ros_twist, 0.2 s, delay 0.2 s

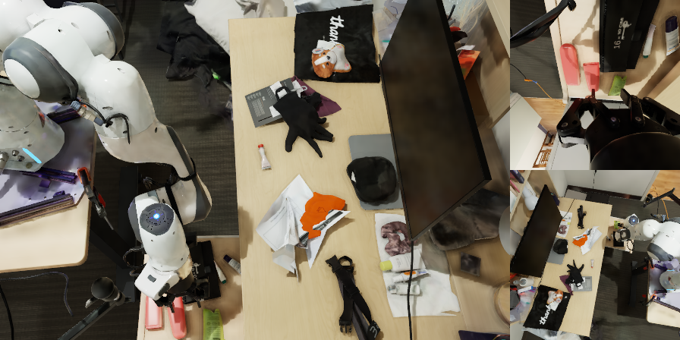R 382 -472 13, 4 -35 -93, 100 8 1, 62. Camera 524 -660 1140, 6 44 -90, 99 -10 1

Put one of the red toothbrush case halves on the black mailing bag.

twist: {linear: {x: 0.001, y: -0.012, z: -0.015}, angular: {x: 0.00, y: 0.00, z: 0.00}}
gripper: {position: 0.051}
